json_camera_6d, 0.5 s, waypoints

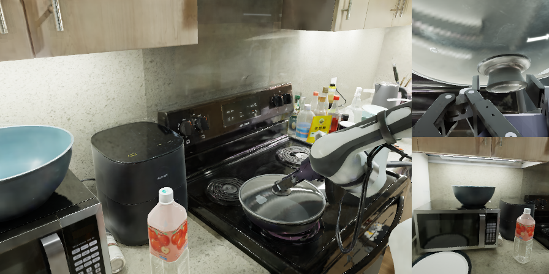R 235 148 940, -53 47 71, -67 28 -68, 58. Camera 619, 0 -92 -39
{"arm": {"position": [0.235, 0.148, 0.940], "rotation": [0.517, 0.840, -0.167, -0.675, 0.279, -0.683], "gripper": 0.058}}

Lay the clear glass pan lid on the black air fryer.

{"arm": {"position": [0.234, 0.132, 0.933], "rotation": [0.516, 0.840, -0.167, -0.674, 0.279, -0.684], "gripper": 0.006}}
